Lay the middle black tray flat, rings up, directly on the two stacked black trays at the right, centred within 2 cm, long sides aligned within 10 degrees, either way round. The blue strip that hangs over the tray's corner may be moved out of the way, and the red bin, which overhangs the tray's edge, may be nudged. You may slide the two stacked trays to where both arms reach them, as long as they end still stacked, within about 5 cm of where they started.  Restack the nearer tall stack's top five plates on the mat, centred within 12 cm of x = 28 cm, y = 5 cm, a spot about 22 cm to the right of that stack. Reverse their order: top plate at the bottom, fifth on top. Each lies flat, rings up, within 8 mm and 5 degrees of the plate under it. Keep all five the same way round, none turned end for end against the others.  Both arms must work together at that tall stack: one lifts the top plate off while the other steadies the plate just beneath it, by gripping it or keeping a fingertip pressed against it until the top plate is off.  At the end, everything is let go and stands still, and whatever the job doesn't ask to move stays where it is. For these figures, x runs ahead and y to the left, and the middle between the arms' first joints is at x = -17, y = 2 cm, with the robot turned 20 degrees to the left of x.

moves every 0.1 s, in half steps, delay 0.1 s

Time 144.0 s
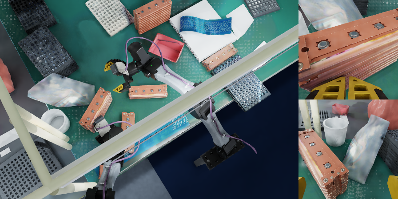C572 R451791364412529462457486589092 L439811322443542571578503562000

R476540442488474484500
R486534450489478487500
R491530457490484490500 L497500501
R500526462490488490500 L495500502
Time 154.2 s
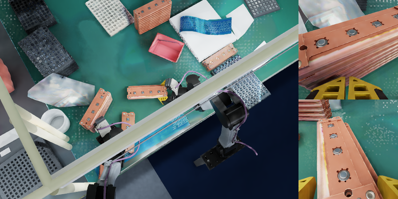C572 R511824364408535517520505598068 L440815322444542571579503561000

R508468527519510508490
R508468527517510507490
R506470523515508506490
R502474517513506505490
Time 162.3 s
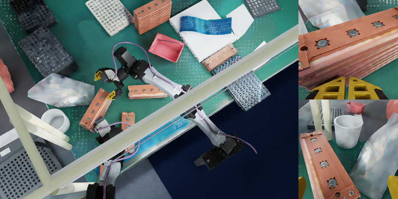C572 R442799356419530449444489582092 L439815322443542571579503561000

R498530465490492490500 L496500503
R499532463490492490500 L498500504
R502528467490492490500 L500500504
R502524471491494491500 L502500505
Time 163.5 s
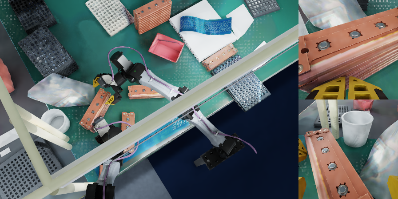C572 R441804351423532444440496580092 L438815322444543571579503561000

hold
hold
hold
hold
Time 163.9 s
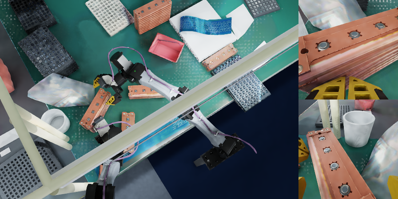C572 R441804351424532444439496579092 L438815322444542571579503561000

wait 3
R499510502498502499500
R499518502
R498524504497502496500
R498518504
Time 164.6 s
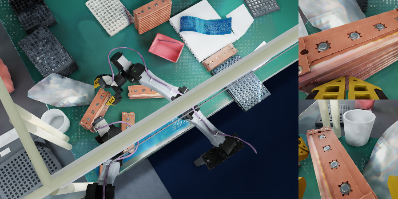C572 R441805350424532443439497579092 L438815322444542571579503561000

R497518505497502496500
R495522504
R497528505496502495500
R495530504496502495500
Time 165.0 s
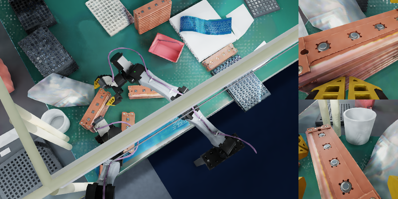C572 R441807350424532443439498579092 L438815322444542571579503561000

R496526503
R497520505
R497516505
R498516504
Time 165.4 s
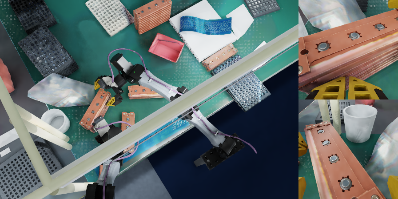C572 R441809350425533443439499580092 L438815322444542571579503561000

R496516503
R497516505
R498516504
R499516502
R500510500
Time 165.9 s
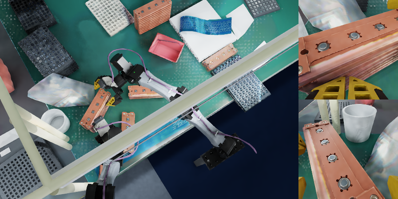C572 R441810351424533443440499580092 L438815322444542571579503561000

R500506500
hold
hold
hold
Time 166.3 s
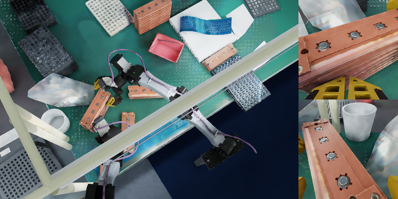C572 R441810351424533443440500580092 L438815322444542571579503561000

hold
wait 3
R500502500501500498475 L499500502
R500504500501500498475 L496500503
R499504502501500498461 L496500503
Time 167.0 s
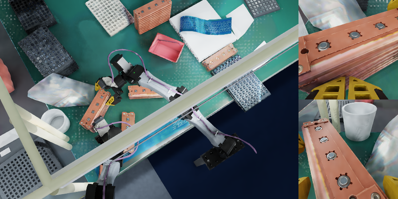C572 R441811351425532443440500580079 L438815322444542571579503561000

R501504503501500498466
R499504502501500498466
R499504502501500498466
R500488500502500501490
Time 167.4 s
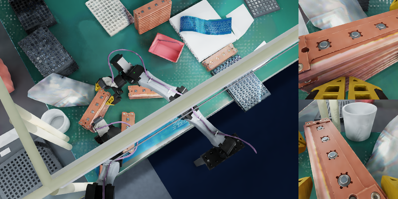C572 R441811351425532443440500580076 L438815322443542571579503562000

R501474503504500502490
R502448501506500506490 L500500504
R503422499510500510490
R520402504514508516490 L500498504
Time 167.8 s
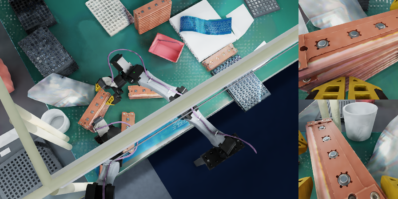C572 R441810350425533442440502580075 L438815322443542571579503561000

R538382509517514520490 L500496504
R536380508515514519490 L500496504
R544384523516520522471 L500494504
R558394535515526524471 L498494504
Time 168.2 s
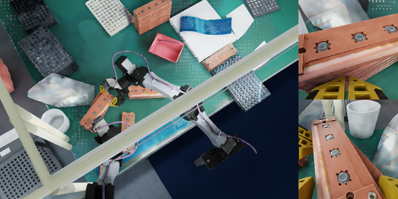C572 R447809349424535445443503582071 L438816322444543571579503561000

R580402538514532521471 L498496504
R580392545516534525490 L498494504
R577392547518534525473 L495494502
R574396544518534525474 L496494503
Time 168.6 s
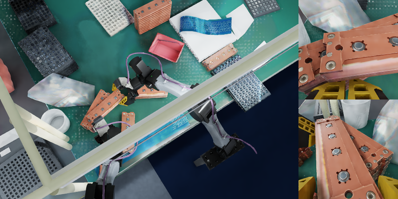C572 R460809352418536457456507589069 L438816322444543571580503560000

R574398539519534524474 L497494501
R575398538519534524490 L497494501
R574398539519534524490
R576400540519534524490 L507502495
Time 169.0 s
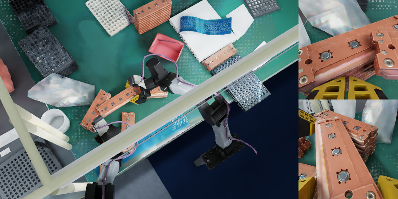C572 R474809355412538471472509596069 L438815323444543571580503561000

R578406541520534522490 L519506490
R580410540519534519490 L528510485
R580418538519534519490 L518516487
R580424538522534518490 L507526490
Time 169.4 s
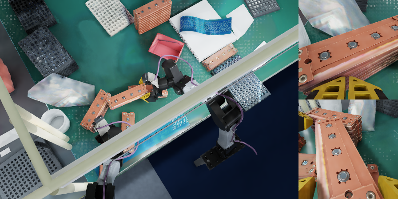C572 R489807359409538486489510599069 L439815323444542572580503560000

R578432537522532518490 L494534490
R572446536523530517490 L495532488
R567460536523528517490 L499524486
R557466533523526517490 L497518485
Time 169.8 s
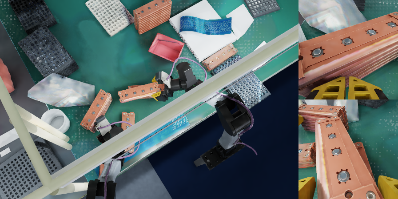C572 R502810363408539500505511599069 L440817324444541572580502560000

R545470531523520517490 L498518483
R530464529527516517490 L498520483
R519458528529512518490 L498520483
R514460525527510517490 L498520483
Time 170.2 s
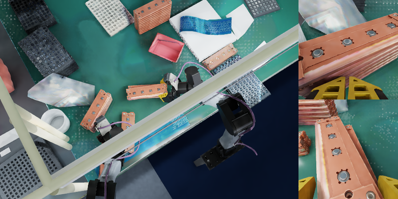C572 R510816364409540508515513598069 L440817324444541572580502560000

R507460524526508516490 L498514487
R504464522525506513490 L499508493
R500470521523504512490
R501474519521504511490
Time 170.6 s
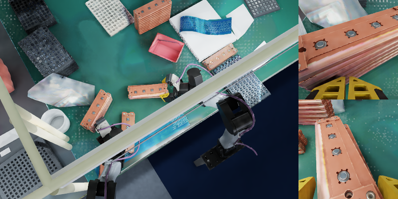C572 R512817365408538512516510598069 L440819322444542571579503561000

R501476519519504510490
R501474519519504510490
R500472521521504511490
R501468519521504511490
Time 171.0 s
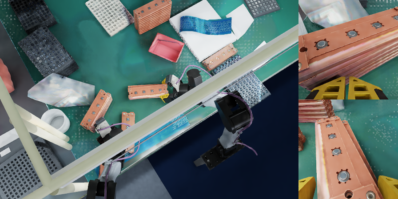C572 R512820365408538512516510598069 L439819322444542571579503561000

R502468517519504510490
R502466517518504509490
R503466515516504508490
R503466515516504508490
